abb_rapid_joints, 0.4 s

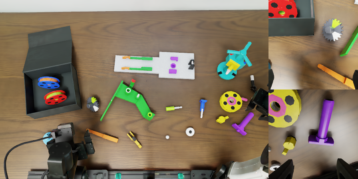R joints -31 98 72 -73 -4 6, 229 -378 117, -12 14 -98, -61 -79 -4, 51. L joints -6 0 20 -62 -8 -11, 149 260 130, 75 8 -66, 15 -99 5, 92. Camera 42 40 915, 33 2 -94, 0 -100 -2
T_ROB_R: MoveAbsJ [-30.9,98.5,71.5,-73.0,-3.8,6.4], vmax, fine, tool0;
T_ROB_R: g_MoveTo 50.5;
T_ROB_L: MoveAbsJ [-6.2,0.0,20.1,-61.7,-8.0,-10.5], vmax, fine, tool0;
T_ROB_L: g_MoveTo 91.8;

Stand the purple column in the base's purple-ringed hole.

T_ROB_R: MoveAbsJ [-35.3,109.5,76.9,-73.2,-4.0,8.3], vmax, fine, tool0;
T_ROB_R: g_MoveTo 49.8;
